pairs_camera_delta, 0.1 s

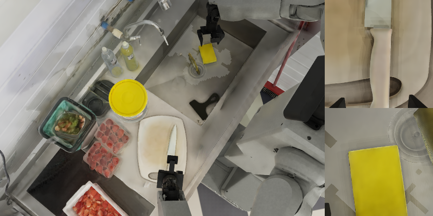R 257 -353 1489, 5 64 77, -99 11 -3, 88. L 33 279 1175, 3 -13 99, 100 9 -1, 53. Camera 1499, 0 -21 -98

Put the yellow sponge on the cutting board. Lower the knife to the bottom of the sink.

R: position x=-1 y=+10 z=+53 rotation rx=-0.5 ry=+0.1 rz=-0.5 grip=+2 | L: position x=+4 y=-7 z=+40 rotation rx=-0.1 ry=+0.7 rz=+0.2 grip=+1
